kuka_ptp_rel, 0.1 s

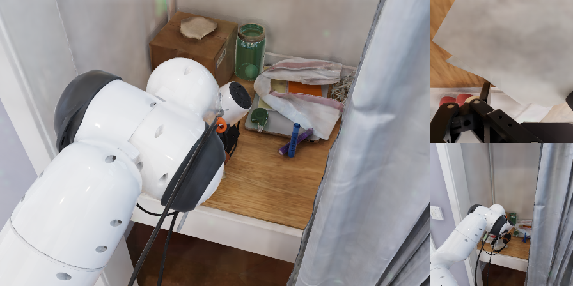R joints -7 53 24 -94 27 139 -114, 626 256 5, -12 58 -81, -98 -19 1, 85. Camera 59 -275 877, 56 37 -74, 55 -83 0

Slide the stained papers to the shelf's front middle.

PTP_REL {A1 -0.57, A2 -0.22, A3 -0.14, A4 -0.06, A5 -0.06, A6 -0.50, A7 -0.43}
GRIP(84.9)
